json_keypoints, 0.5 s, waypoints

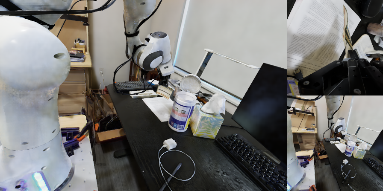R 609 321 174, 49 28 -83, 70 44 56, 0. Camera 93 -337 472, 44 79 -43, 89 -43 13
{"arm": {"points": [550.0, 288.2, 273.1, 601.9, 316.8, 168.3, 616.2, 325.7, 179.8]}}

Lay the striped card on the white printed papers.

{"arm": {"points": [585.8, 303.8, 220.7, 645.5, 334.8, 120.8, 659.7, 342.0, 133.6]}}
